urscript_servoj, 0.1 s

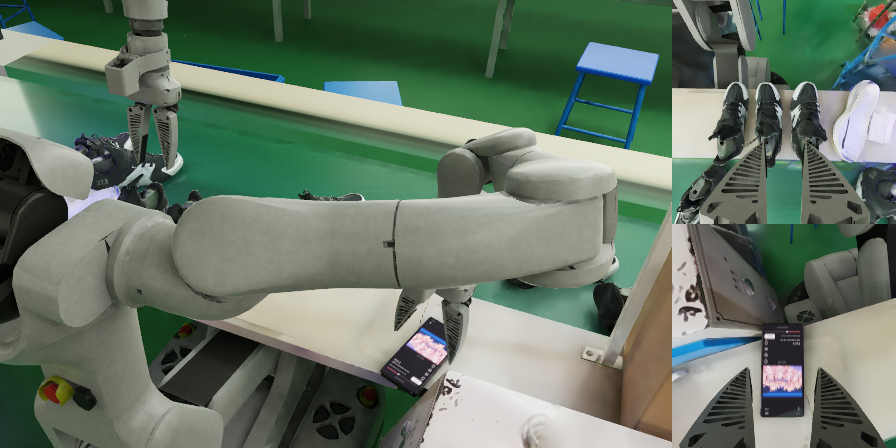R joints 56 -75 -161 -106 -9 49 63, 333 -360 42, -14 5 -99, 30 95 0, 99. L joints -50 26 157 -73 -31 -76 -64, 434 235 203, -22 0 -98, -1 100 0, 57. Camera -315 -463 833, 71 30 -64, 38 -92 0
servoj([0.9824, -1.3016, -2.8151, -1.8507, -0.1556, 0.8598, 1.1005]) # right
rq_move(45) # right
servoj([-0.8755, 0.4571, 2.7316, -1.2666, -0.5436, -1.3244, -1.1226]) # left
rq_move(135) # left

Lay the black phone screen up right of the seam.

servoj([0.9295, -1.2946, -2.8066, -1.8370, -0.1869, 0.8363, 1.0596]) # right
rq_move(130) # left
